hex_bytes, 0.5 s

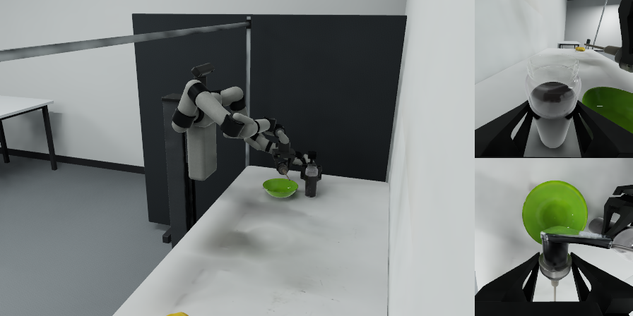R 221 742 1886, -1 100 -2, 100 2 9, 52. L 366 806 1906, -14 10 -98, -99 0 14, 58. Base. Camera 898, 0 34 94, 100 0 0

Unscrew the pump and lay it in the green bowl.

89B7E2AB68CF523748DF7800800800800800800CED800800800
